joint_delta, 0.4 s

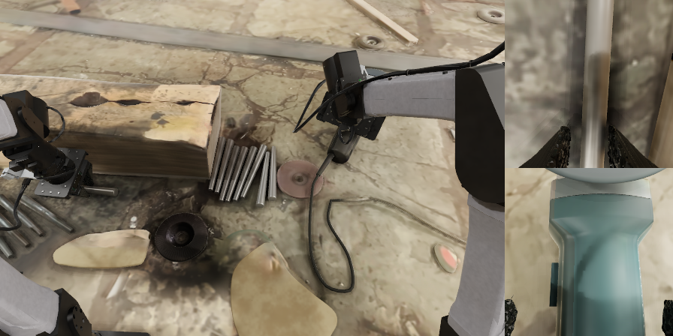R joints 17 121 82 -16 29 36, 509 -208 56, 61 -33 -72, -47 -88 0, 94. L joints 23 100 57 -37 6 -63, 306 393 18, 18 -3 -98, 98 -8 19, 27. Camera -34 14 565, 60 2 -80, 4 -100 0

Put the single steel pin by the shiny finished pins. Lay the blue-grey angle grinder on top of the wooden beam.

R491512484525489487500 L499511495523495501500
